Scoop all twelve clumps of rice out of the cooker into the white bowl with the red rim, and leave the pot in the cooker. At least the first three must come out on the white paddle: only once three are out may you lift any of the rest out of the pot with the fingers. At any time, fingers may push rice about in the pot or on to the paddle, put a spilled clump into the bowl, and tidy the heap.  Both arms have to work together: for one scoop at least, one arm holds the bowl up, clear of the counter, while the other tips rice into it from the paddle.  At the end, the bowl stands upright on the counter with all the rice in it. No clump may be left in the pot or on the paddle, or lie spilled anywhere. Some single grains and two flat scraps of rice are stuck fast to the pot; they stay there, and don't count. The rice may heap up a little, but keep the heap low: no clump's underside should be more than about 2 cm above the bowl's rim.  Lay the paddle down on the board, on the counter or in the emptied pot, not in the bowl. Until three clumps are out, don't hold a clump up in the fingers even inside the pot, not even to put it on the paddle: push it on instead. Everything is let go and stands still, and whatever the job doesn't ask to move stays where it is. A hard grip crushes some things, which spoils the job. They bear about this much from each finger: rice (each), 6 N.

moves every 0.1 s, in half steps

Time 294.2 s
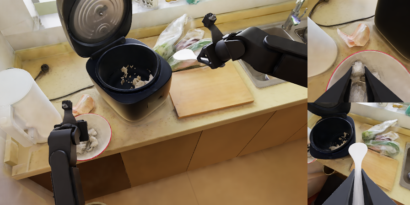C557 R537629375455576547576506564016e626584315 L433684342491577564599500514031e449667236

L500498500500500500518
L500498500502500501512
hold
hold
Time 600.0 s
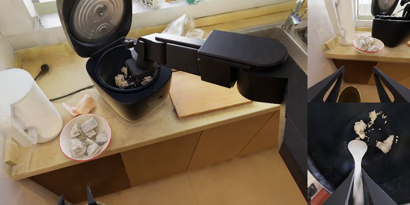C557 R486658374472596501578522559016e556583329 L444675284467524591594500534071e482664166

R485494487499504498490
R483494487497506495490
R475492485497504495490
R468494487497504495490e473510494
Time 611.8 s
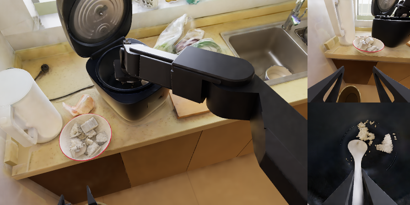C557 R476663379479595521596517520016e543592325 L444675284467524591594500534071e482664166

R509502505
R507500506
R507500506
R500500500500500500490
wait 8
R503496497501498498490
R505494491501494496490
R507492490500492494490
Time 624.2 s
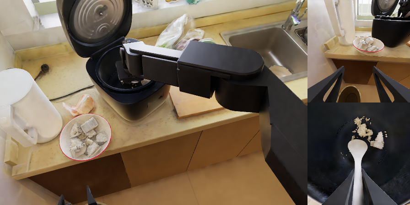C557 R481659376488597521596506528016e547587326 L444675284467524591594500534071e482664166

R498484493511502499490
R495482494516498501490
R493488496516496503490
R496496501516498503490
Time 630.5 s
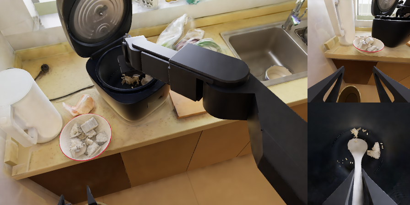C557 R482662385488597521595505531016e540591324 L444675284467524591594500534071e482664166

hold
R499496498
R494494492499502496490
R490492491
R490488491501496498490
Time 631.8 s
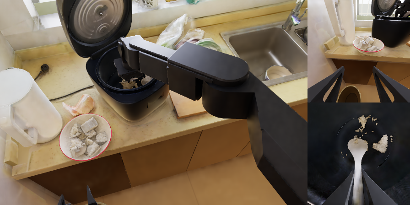C557 R480661378489599509592507538016e540590324 L444675284467524591594500534071e482664166

R501478504496498499490
R498478501498496499490
R494478500500496500490
R492476498498494499490
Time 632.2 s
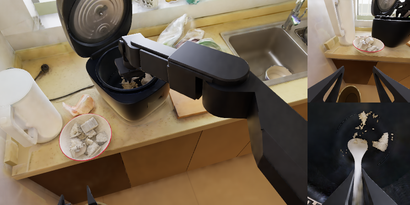C557 R480660377490599504591508540016e539589324 L444675284467524591594500534071e482664166

R492476500496494499490
R492476500498496501490
R492478500499498502490
R493478496500496500490
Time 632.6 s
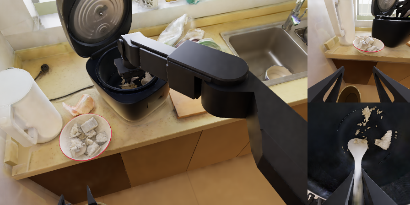C557 R480660375490599500590509542016e539589323 L444675284467524591594500534071e482664166

R495478494500494500490
R494478498
R498480506
R503480511
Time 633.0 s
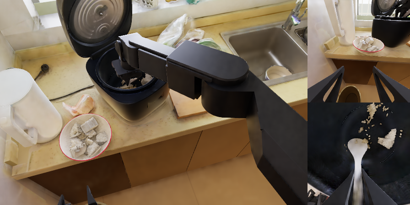C557 R479659373490599498589510544016e539589323 L444675284467524591594500534071e482664166

R503480511
R503480511
R503480511
R505484512
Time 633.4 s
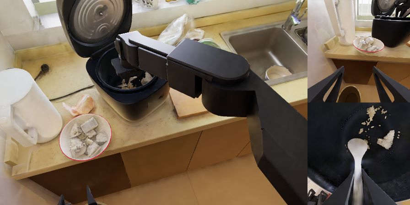C557 R479657374490599499589510544016e539588324 L444675284467524591594500534071e482664166

R504492507
R503498503
hold
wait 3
R501500496509502505490
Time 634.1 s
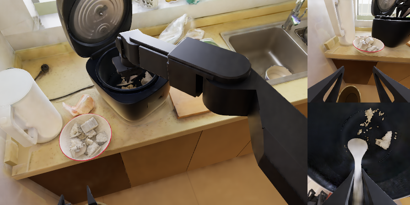C557 R479657375490599500589509544016e539587324 L444675284467524591594500534071e482664166

R502498492519502507490
R503498482519498507490
R496496478519496507490
R491488472517492507490
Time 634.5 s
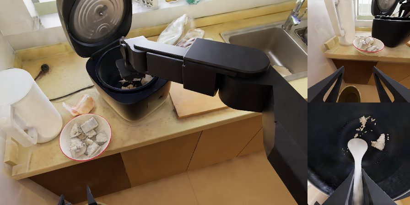C557 R481657374486598516591507542016e550587327 L444675284467524591594500534071e482664166

R500482473513490506490
R509476478509490505490
R512468479506490502490
R508464479502490499490
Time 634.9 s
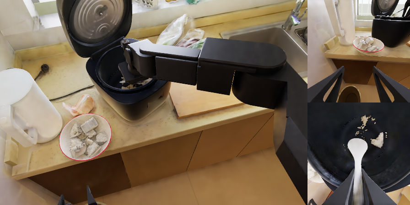C557 R484653370483597519588506547016e558585329 L444675284467524591594500534071e482664166

R506466479499492496490
R507468481495494494490
R511472484494494492490
R508482494497496495490
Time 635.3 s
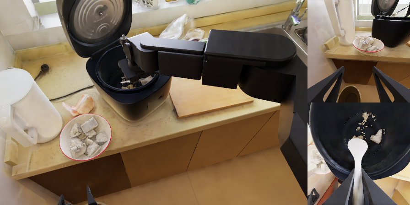C557 R486647366487598516586503550016e560581329 L444675284467524591594500534071e482664166

R501492498
hold
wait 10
R510496488501498498490
R517488476502494494490
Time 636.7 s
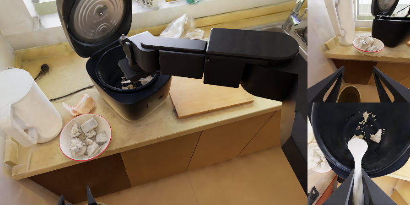C557 R487646365488598515586503551016e561579330 L444675284467524591594500534071e482664166

R514490481501494496490
R507472490496494493490
R507460490487492486490
R504450499483492480490
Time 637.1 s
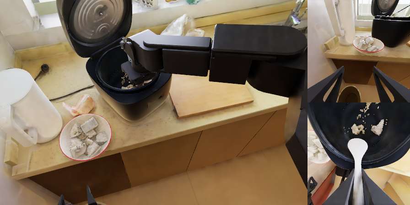C557 R492643360496600505582500557016e561575329 L444675284467524591594500534071e482664166

R498448506479494479490
R485466508489498488490e451460484
R485484510e470474489
R493492510507502498490
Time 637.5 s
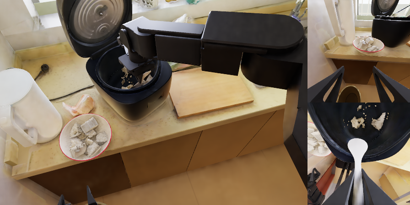C557 R492639360503600495581500558016e556569328 L444675284467524591594500534071e482664166

R492492506
R491492502
R489490501
R489492501
R491492502
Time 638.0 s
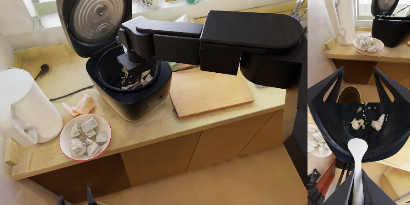C557 R491638360503600496581499558016e555569327 L444675284467524591594500534071e482664166

R498498501
hold
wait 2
R498504501498500501490
R495510503
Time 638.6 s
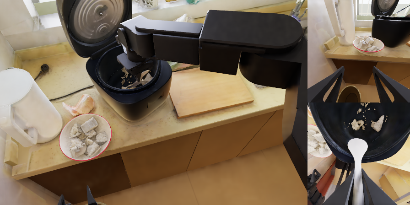C557 R491638361503600497582499558016e555569327 L444675284467524591594500534071e482664166

R493516502495502503490
R493516496e485492496
R493520496493502502490e479490494
R499516504495500496490
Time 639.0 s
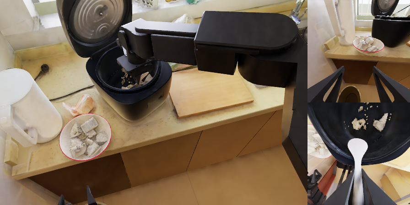C557 R490641361502600494582502557016e553568326 L444675284467524591594500534071e482664166

R491506510494502500490
R494506505494504500490
R494514500493504502490
R492520498491502502490
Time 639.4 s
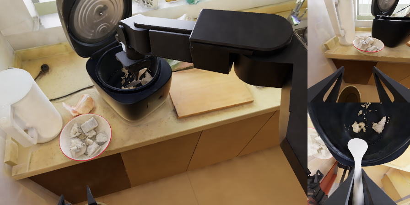C557 R489640363501600493583503556016e550568326 L444675284467524591594500534071e482664166

R490526497489502501490e478514496
R492528491489502501490e482512497
R499528498494502500490
R498526499491502502490
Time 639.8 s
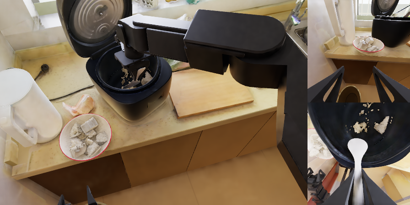C557 R487641364500599490583505556016e548569325 L444675284467524591594500534071e482664166

R495532496489502501490
R492530491491502502490
R492526493487500501490
R492522498484500499490
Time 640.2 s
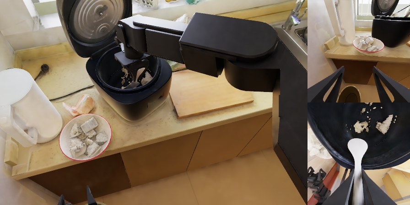C557 R487643365501599484583508556016e545572325 L444675284467524591594500534071e482664166

R490524505486504498490
R491526504486502498490
R495524503490502499490
R499528502493504502490
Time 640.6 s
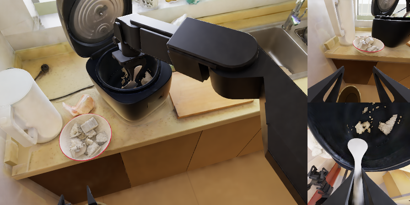C557 R485644366501598479583510555016e538575323 L444675284467524591594500534071e482664166

R502530499493504502490
R499534496491502504490
R496530491491500504490
R495530490493502504490
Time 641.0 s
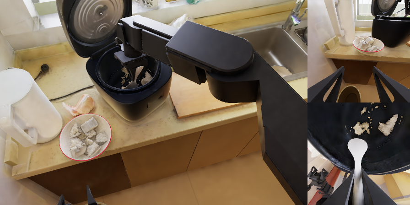C557 R485647368500597478583512554016e537578322 L444675284467524591594500534071e482664166

R495528490493502504490
R495532490493502504490
R493530488493500504490
R493530488493500504490
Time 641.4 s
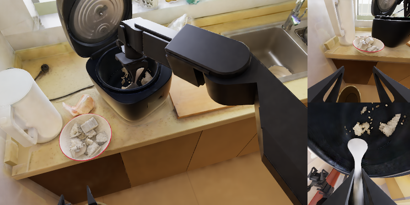C557 R485649368499597477584514553016e536580322 L444675284467524591594500534071e482664166

R492528491493500504490
R492532491493502504490
R493530490495502503490
R495528488495500503490
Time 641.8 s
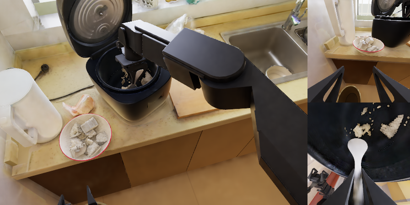C557 R485652369497597476584515553016e535582322 L444675284467524591594500534071e482664166

R495528490493500502490
R494534492493500502490
R495532490
R497524489
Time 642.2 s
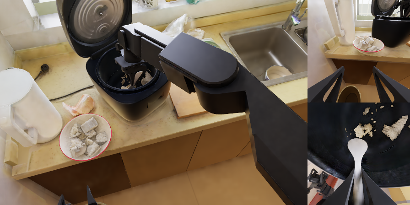C557 R484654369497597475583516553016e532585320 L444675284467524591594500534071e482664166

R500516492
R500516492
R500516492
R500516492
R500514492
R498508493
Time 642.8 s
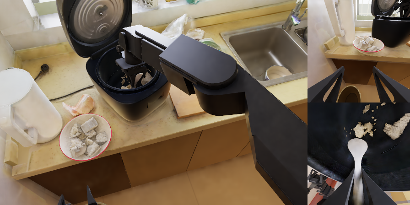C557 R484656368496597474583517553016e532586320 L444675284467524591594500534071e482664166

R499502496
hold
hold
hold
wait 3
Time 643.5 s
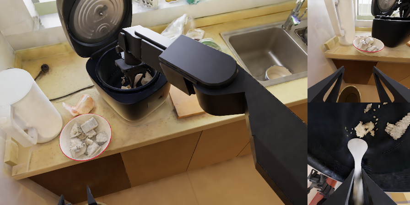C557 R484656367496596474583518553016e533586321 L444675284467524591594500534071e482664166

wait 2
R501502502504502501490
R501506502508502502490
R503502503506500502490
R500498506506502502490
